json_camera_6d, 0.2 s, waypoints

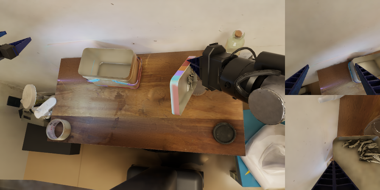R 145 -102 572, -35 -40 85, 14 87 47, 2. L -380 -176 563, 41 -61 68, 91 27 -30, 103. Camera 705, -25 -25 -94
{"right": {"position": [0.145, -0.102, 0.572], "rotation": [0.925, -0.286, 0.249, 0.142, 0.870, 0.472], "gripper": 0.002}, "left": {"position": [-0.380, -0.176, 0.563], "rotation": [0.000, -0.742, -0.671, 0.913, 0.274, -0.302], "gripper": 0.103}}

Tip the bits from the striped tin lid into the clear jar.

{"right": {"position": [0.152, -0.101, 0.572], "rotation": [0.925, -0.256, 0.280, 0.094, 0.870, 0.484], "gripper": 0.000}, "left": {"position": [-0.380, -0.176, 0.563], "rotation": [0.000, -0.742, -0.671, 0.913, 0.274, -0.302], "gripper": 0.103}}
